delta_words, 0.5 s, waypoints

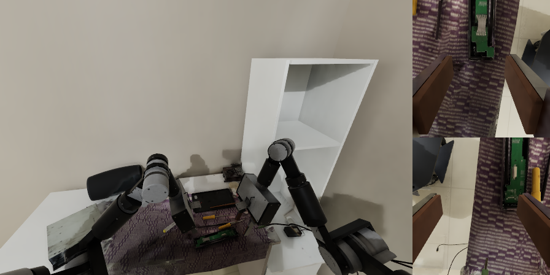R 125 530 387, -28 95 -9, -30 0 95, 53. L -48 539 391, 28 96 9, 30 0 -95, 35. Base. Head 0 26. Camera 656, 0 44 90, 100 0 0

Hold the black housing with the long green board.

R right 0 tipaway 0 L right 0 tipaway 0 close 1 B525503498
